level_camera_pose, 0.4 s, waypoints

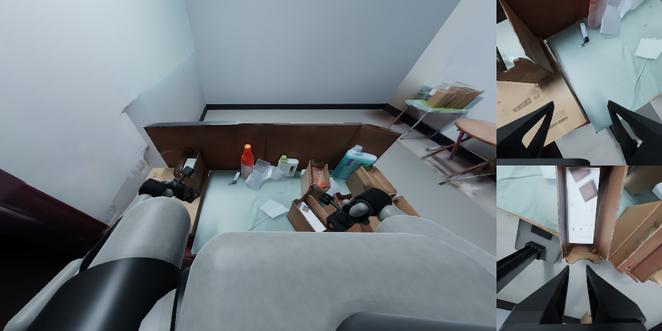R 359 599 222, -4 100 7, 90 1 44, 28. L -280 592 385, 24 86 46, 88 1 -47, 89. Base. Camera 863, 1 72 69, 100 -1 0
R590650306496600507590501544028 L430648346524586546588501453089 B500500500

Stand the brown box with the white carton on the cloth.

R590650305496600507590501544028 B520499500
